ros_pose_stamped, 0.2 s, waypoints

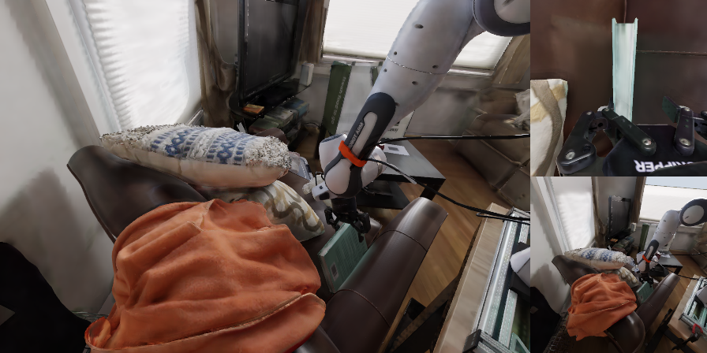R 389 32 117, -42 -6 -90, -90 -5 43, 77. Camera 235 619 717, 57 -58 -58, -68 -73 7
pose: {position: {x: 0.3886, y: 0.0323, z: 0.1174}, orientation: {x: 0.710, y: -0.669, z: -0.138, w: 0.170}}
gripper: {position: 0.0774}

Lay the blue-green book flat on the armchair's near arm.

pose: {position: {x: 0.3875, y: 0.0320, z: 0.1152}, orientation: {x: 0.711, y: -0.668, z: -0.139, w: 0.172}}
gripper: {position: 0.0781}
